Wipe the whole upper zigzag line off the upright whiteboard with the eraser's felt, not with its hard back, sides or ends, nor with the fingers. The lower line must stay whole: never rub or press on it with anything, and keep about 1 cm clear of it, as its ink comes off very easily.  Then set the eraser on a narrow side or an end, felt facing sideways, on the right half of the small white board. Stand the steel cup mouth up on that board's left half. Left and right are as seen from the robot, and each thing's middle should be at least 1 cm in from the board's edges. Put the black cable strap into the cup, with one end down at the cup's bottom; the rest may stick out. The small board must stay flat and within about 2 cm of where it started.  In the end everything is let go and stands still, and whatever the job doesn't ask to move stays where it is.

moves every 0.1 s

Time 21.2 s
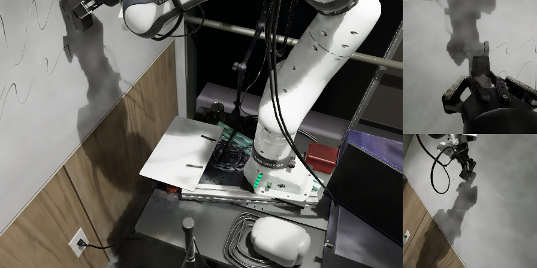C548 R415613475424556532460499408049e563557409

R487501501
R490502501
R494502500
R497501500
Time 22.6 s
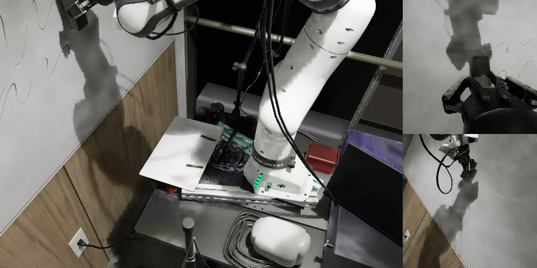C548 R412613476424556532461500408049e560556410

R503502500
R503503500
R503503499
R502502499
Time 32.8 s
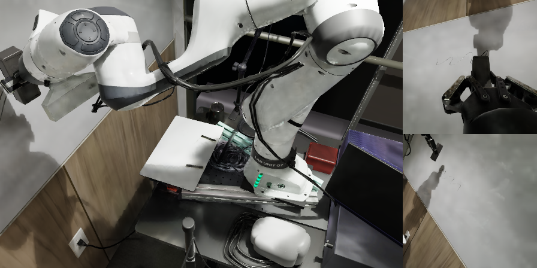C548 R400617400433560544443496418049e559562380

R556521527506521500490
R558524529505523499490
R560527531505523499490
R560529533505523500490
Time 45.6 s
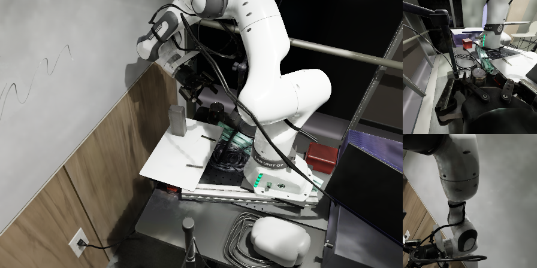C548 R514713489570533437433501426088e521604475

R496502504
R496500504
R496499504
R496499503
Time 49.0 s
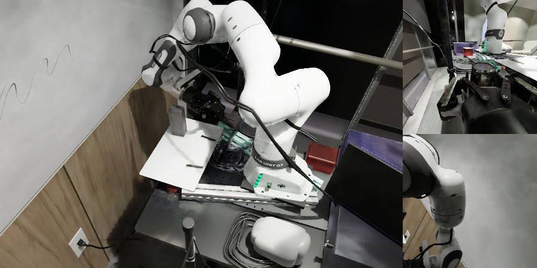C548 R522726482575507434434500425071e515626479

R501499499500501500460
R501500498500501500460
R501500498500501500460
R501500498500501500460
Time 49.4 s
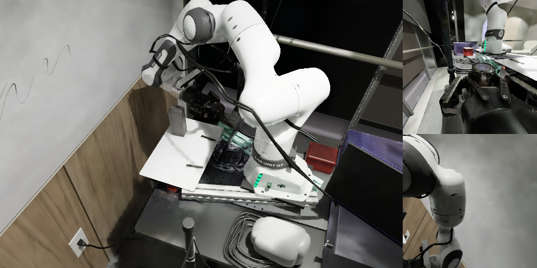C548 R522725483575507434434500425063e515626479

R501500498500501500460
R501500498
hold
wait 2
R498487500501500500490
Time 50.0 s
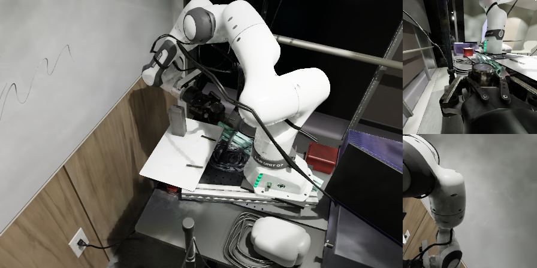C548 R522725482575506434434500425063e516625479

R496474502503500500490
R494457502511500499490
R493444501518501497490
R493437499524501497490
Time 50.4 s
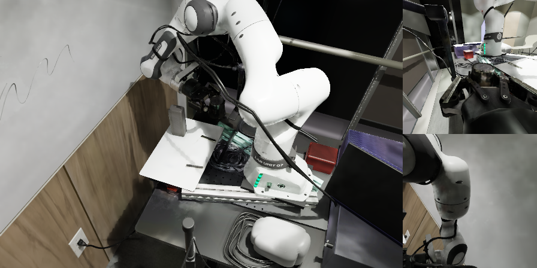C548 R521715484575510434433510426063e517616477

R494435497527500497490
R495438495529499498490
R496441494529499498490
R495446490530499498490e510427448
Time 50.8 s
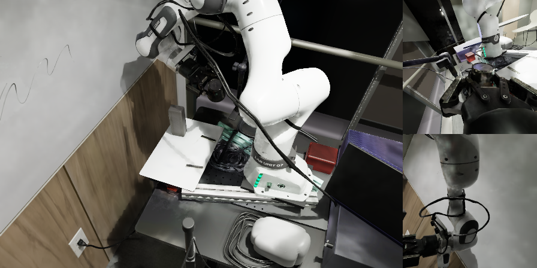C548 R520696485575524439434533432063e521594468

R494450488530499498490e510434445
R492457483530499498490
R490461481530499498490
R488468476530499498490
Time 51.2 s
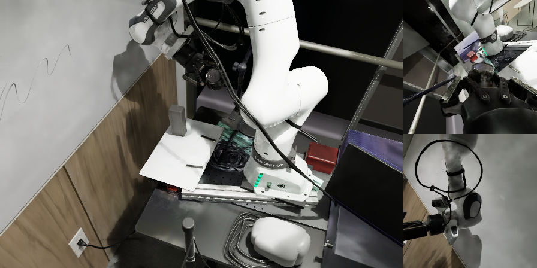C548 R518682481577536448437555445063e524578454

R486473473529499498490
R484480468529499498490
R481484465529499498490
R478491461529499498490
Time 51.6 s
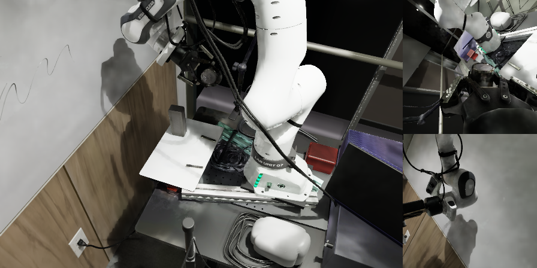C548 R514674472580545459441572463063e527568441

R476495458528498499490
R481498467521498500490
R481500467520498500490
R479501467521499500490
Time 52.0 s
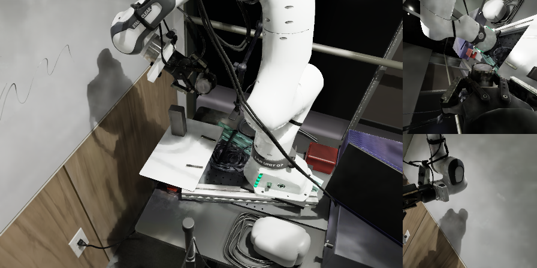C548 R509673460582549472445581481063e529564431

R479502471518499501490
R476501467519499501490
R475501464520499501490
R476500469518499501490
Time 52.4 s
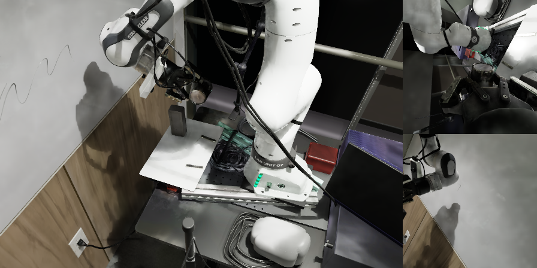C548 R504674450584551481447585497063e530562426

R473500468520498500490
R470500468522498500490
R467500467525498500490
R464500465526497499490
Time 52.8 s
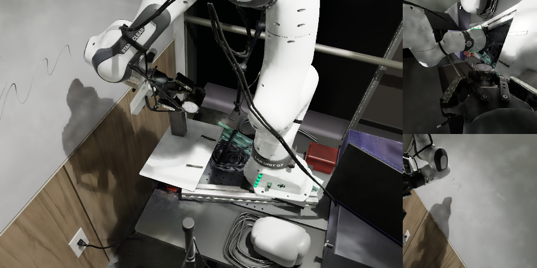C548 R499673441585552495449584518063e528562421

R462500466526497498490
R460500467526497497490
R460500471526497496490
R459500474526498494490
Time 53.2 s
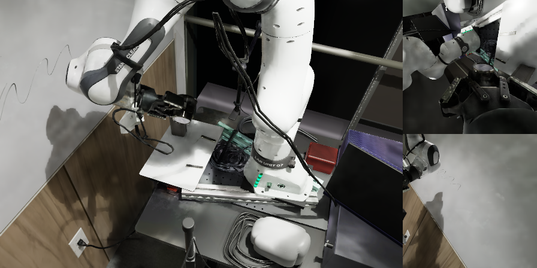C548 R492674430586550511450577541063e523564418

R460503477527498494490
R461506478527498493490
R462512480526498493490
R463515481526498493490
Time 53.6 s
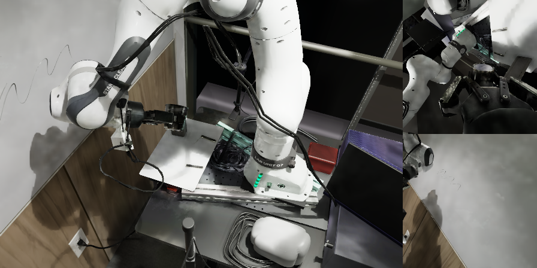C548 R487675424588542523453566559063e514569417

R465520483526498493490
R466524485527498493490
R468529488527498493490e442554480
R470533490527499493490e445557473
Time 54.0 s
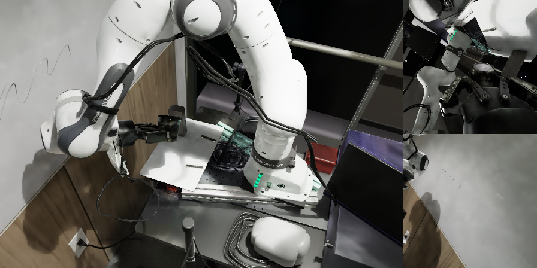C548 R481682419589528535455547576063e499580415

R472537492527499493490
R474540493528498493490
R475543496528498493490
R477546498528498493490e459576456
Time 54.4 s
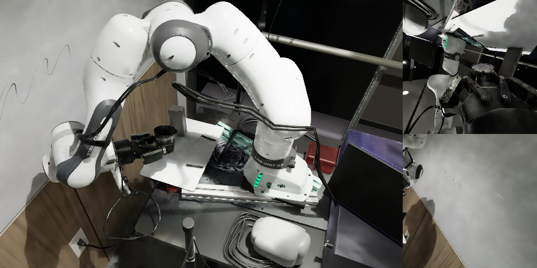C548 R479692418590513541457526586063e488594407

R479535499520499494490e471560457
R481533498519499495490
R482528493518499496490
R483527492518500496490e486558460
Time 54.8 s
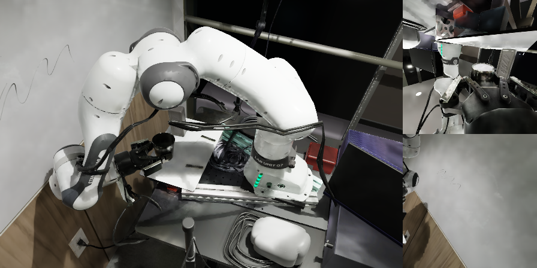C548 R477701419590501544456510589063e481608398

R485520493513500497490e491548463
R486520493508500498490
R487519493503499498490
R488517493e499530474
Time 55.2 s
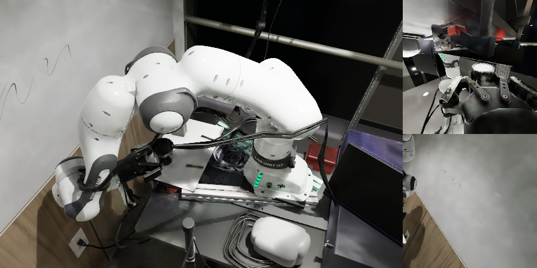C548 R476707419590496544456502590063e480616390

R489515494e501528473
R489515495
R489514495
R490516495
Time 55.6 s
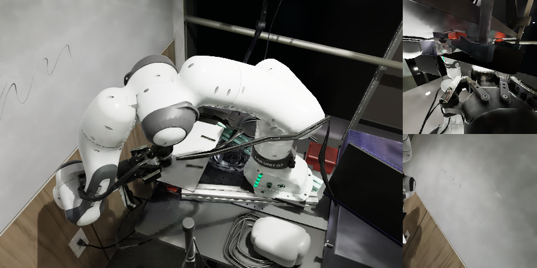C548 R476708418590494543457501590063e480619386

R490517497e504527474
R490517498e505528471
R489516498497498499490
R489514497498497499490
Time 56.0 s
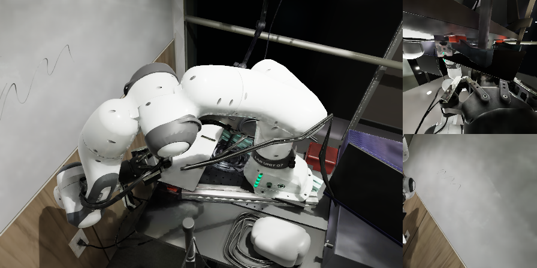C548 R476710418591494542458501591063e481622381

R489513496497497500490
R489512498497498500490
R489510499497498500490
R490510499496499500490
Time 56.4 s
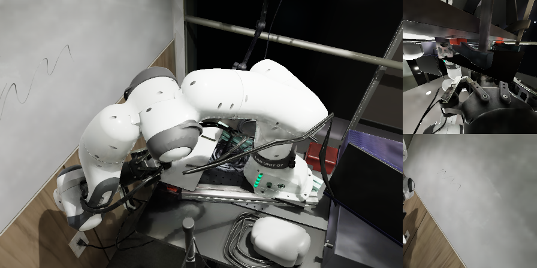C548 R475711418590494543457502591063e481624379

R491509498497498500490
R494507498
R496504498
R499502499
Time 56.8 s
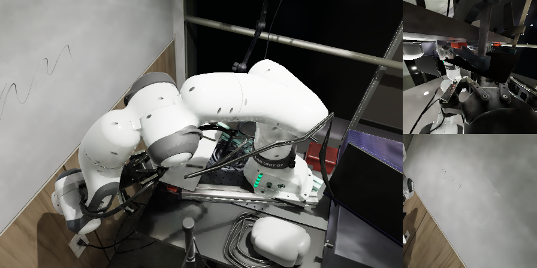C548 R473713417589495544456504590063e481627378

hold
R501498501
R501498501
R501498501
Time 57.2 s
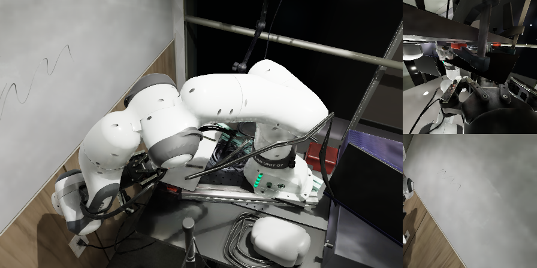C548 R473713418589495545455503589063e481627378

R501498500
R501498500
R501498499
R501498500
R501498500
R501498500500501500525
R501498500500501500525
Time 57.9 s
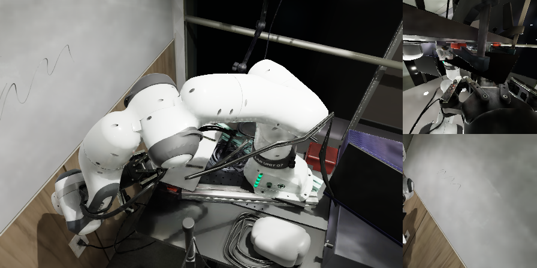C548 R473713418589495545456503590067e481627378

R501498499500501500525
R501499499500501500518
R502499499500501500509
R502499499
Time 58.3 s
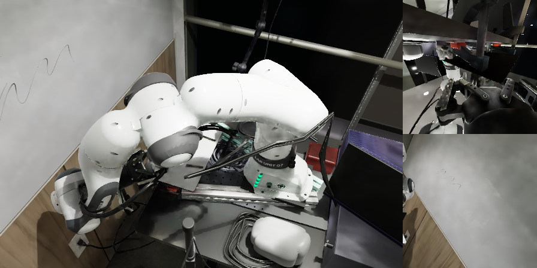C548 R473713418590495544456503590088e481627378

R502499499
R502499499
R502499498
R502499499
R502500499
hold
R495477496
R489454493
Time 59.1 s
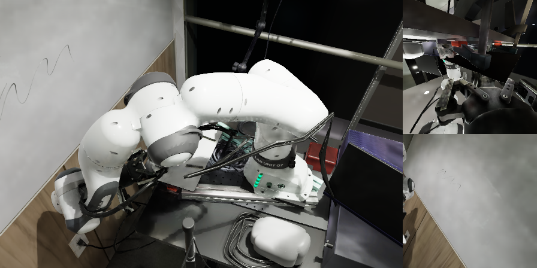C548 R473711417590494543457504590088e482625378

R495445495495499505500e519447488
R503445499489498510500e529426487
R519451505483498514491
R532461507479498517491
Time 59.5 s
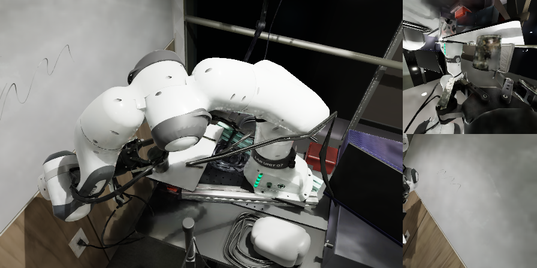C548 R472695416590504542457508590082e488608378

R542467509476498519489
R546470510475498520500
R547473510474499521490e576403533
R546475511474498521495e582411543
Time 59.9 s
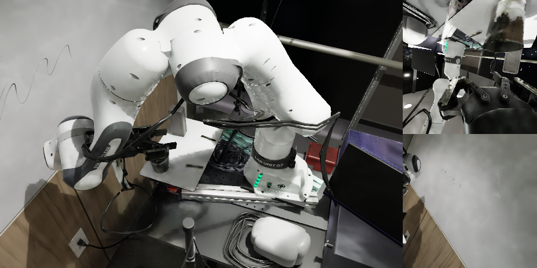C548 R483686418588528538456518588071e503582384

R544481511474498521492
R542487511473497522500
R539495514474497522491
R536499516474497522495
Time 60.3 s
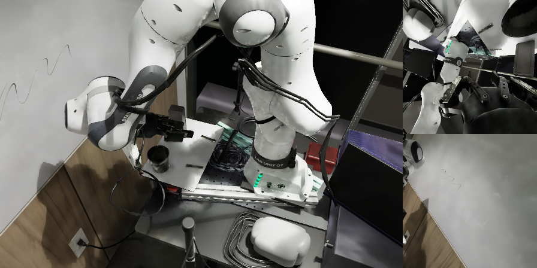C548 R493681421583548530453528584063e521565397

R533506517474497523492
R530511518473497523500
R528518520473497523491
R526523520473498524495
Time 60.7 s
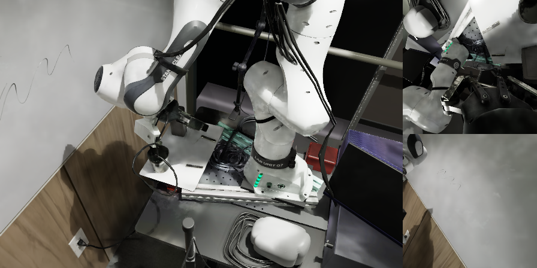C548 R505684427571569516446538575052e546558418

R524529521473498524491
R522533520473498524495
R521534520474498523492
R519535519474499523495
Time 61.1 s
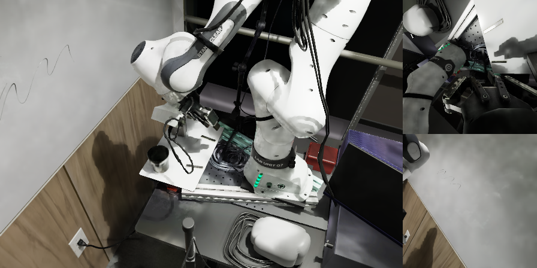C548 R514693435556583498439544566042e568560431

R517535520474499523490
R516534521475499523495
R509524516482499518500
R507521516484499517496
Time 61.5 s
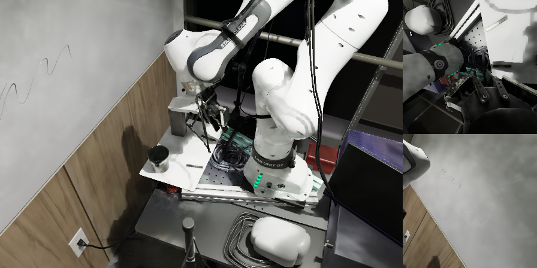C548 R521702439540589477431546557034e583565435

R506520517486498515500
R507521520487498514500e512507505
R505516519491499510500
R505514519493499509495
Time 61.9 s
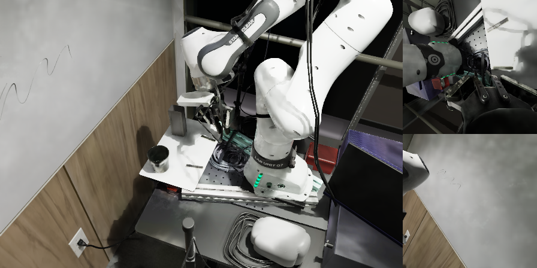C548 R523707440531589466426545551030e588568436

R506513520494498508495
R507514521495498507500
R507513522496499506500
R507512524497499505500
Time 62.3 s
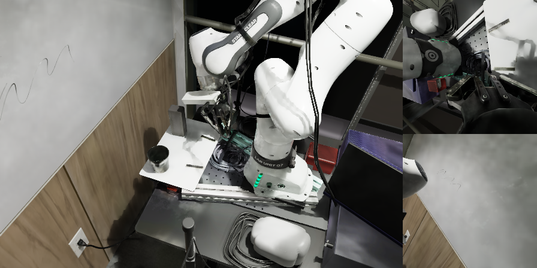C548 R524710441524588459423543547026e590569437

R506511525498499505500
R507511526498499504500e498503510
R507510527498499504500e498504511
R505509526
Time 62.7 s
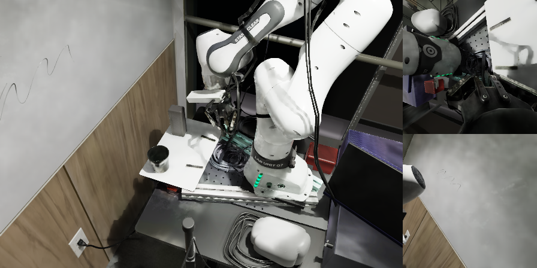C548 R526712442520587455422542545026e592570438

R502506524
R500505523
R500504522503498500500
R500504522503498500500
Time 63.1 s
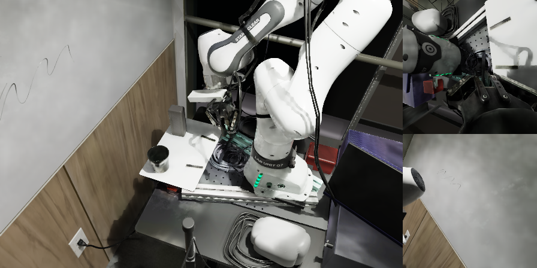C548 R527712442520586454421542545026e592571438

R500504522503499500500
R501503519
R502502514
R503502508
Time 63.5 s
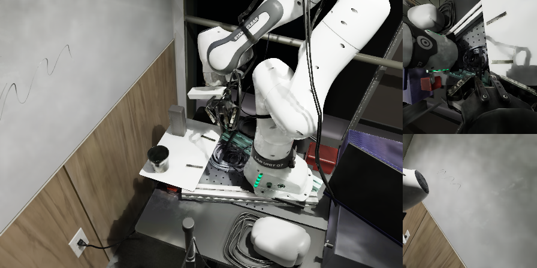C548 R526713447519587456421541545026e591571440

R502501503
hold
hold
hold
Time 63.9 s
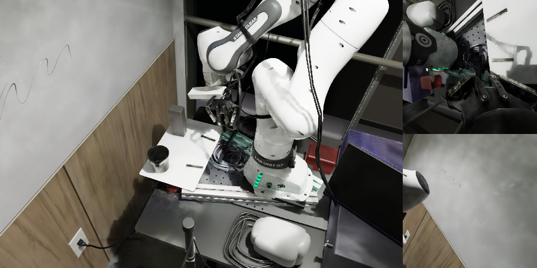C548 R527713448520588456421541545026e590570440

R500500498
R499500498
R499500498
R499500498
R500500498
R500500498
R500500498
R502513492501500503500
R504527486502501505500
R506529485502501505500
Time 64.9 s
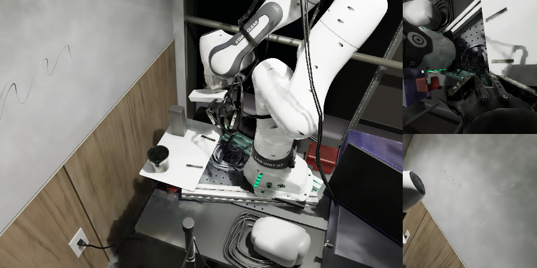C548 R526717446517589457420537546026e589570441

R507526486
R506521490
R505515495
R505512498
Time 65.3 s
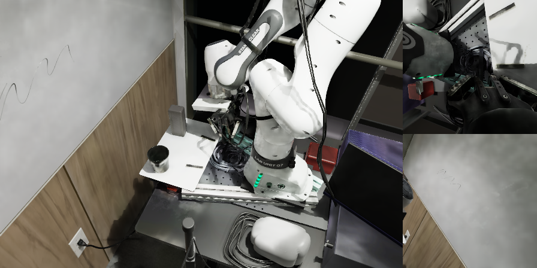C548 R527723443514589457419535547026e586570444

R504507500501499498493e497502507
R504505501501500499493e500502504
R502503502501501499495
R501501502
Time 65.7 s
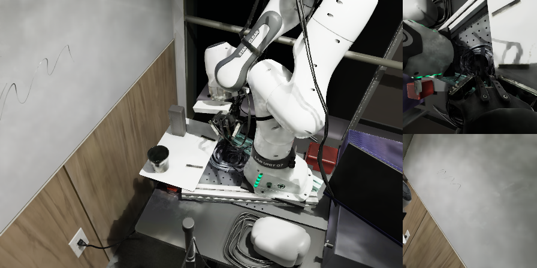C548 R529724442515589457418536545018e585570445

hold
hold
hold
hold
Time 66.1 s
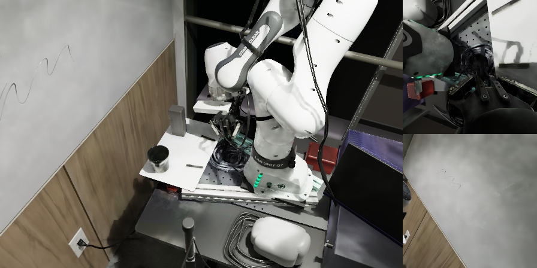C548 R529724443515589458419536546018e585570445

hold
hold
R499500500500500500481
R499500500500500500481
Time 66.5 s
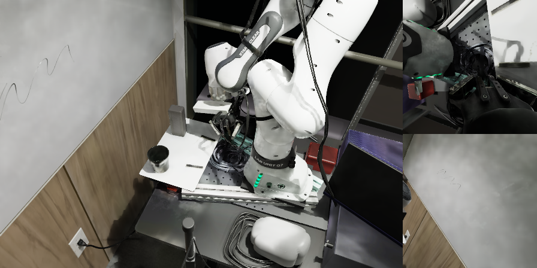C548 R529724443516589458419536547013e585570445

R498500500500500500485
R498500500500500500489
R498500500500500500489
R499500500500500501489
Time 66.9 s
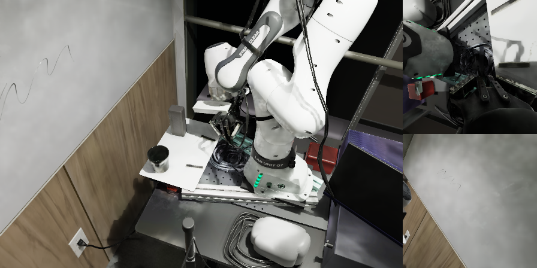C548 R529724443516589458419536547011e585570444

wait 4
R495480507499500497490
R491459514499500495490
R485443508507500493490
R481435500514500493490
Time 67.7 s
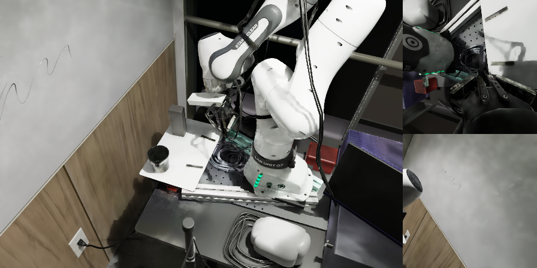C548 R524715447519591462420536548011e589570440

R479435488520500493490
R479437477523500493490
R477443471524499494490
R476450469523499494490
